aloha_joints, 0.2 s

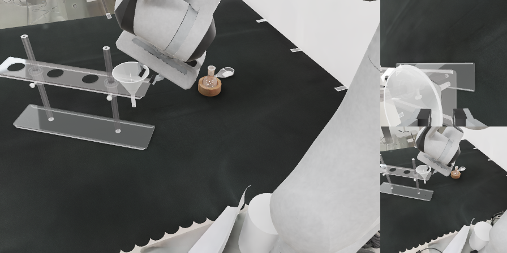R joints 16 1 5 -143 52 158 49, 486 178 231, 24 41 -88, -44 -76 -47, 21. Camera -184 309 719, 67 -25 -70, -31 -95 4
[0.276, 0.011, 0.079, -2.491, 0.902, 2.751, 0.863, 0.26]

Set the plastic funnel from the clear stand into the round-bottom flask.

[0.282, 0.061, 0.086, -2.460, 0.925, 2.771, 0.845, 0.32]
